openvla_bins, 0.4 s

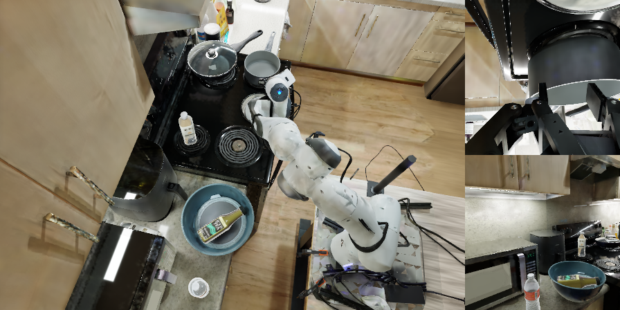R 190 -358 1490, 3 -35 94, -99 -13 -1, 44. Camera 1290, -1 -45 -89

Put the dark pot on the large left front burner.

157 79 147 123 147 148 127
